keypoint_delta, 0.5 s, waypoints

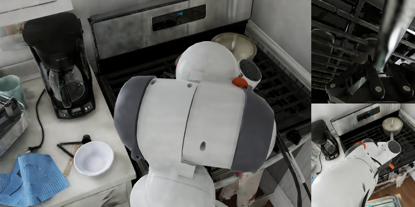R 138 856 667, -28 93 25, -67 0 -75, 23. Camera 969, -1 76 66, 100 1 0

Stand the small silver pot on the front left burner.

R495525497483500484514500518
